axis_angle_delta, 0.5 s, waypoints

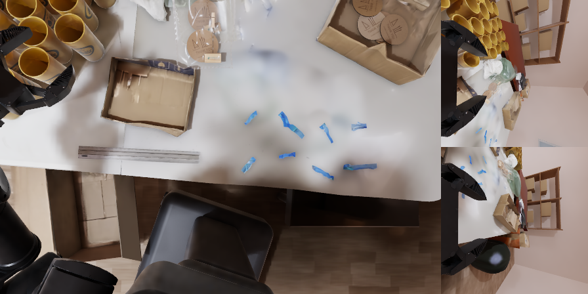R 371 -439 230, 88 37 -28, 38 -92 -2, 94. L 370 447 247, 90 -34 -26, -36 -93 -4, 94. Camera 265 124 851, 5 -3 -100, 33 -94 4

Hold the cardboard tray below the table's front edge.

right position: -0.7 6.8 -1.4; rotation: -0.31 0.28 0.91 8.6; gripper: 8.8
left position: -1.6 -1.4 -0.7; rotation: 0.41 0.43 -0.80 4.5; gripper: 9.0
